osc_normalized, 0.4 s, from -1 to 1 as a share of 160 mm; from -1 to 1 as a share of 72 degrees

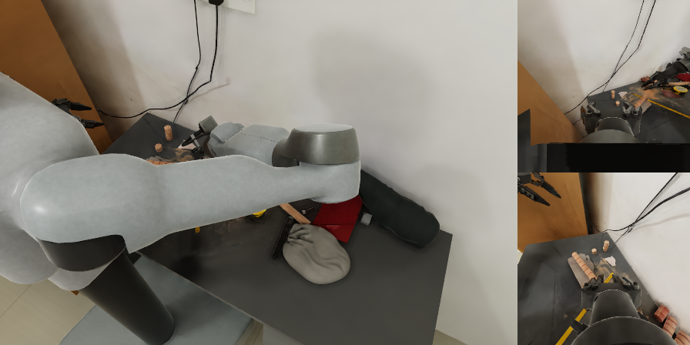R 434 72 80, 18 66 -73, 98 -20 6, 28. L 296 338 206, 78 -20 -60, -26 -97 -2, 89. Camera -48 -505 898, 51 35 -79, 57 -82 0

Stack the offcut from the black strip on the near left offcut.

[0.149, -0.687, 0.023, 0.035, -0.040, 0.039, 0.39, 0.000, 0.000, 0.000, 0.000, 0.000, 0.000, -1.00]
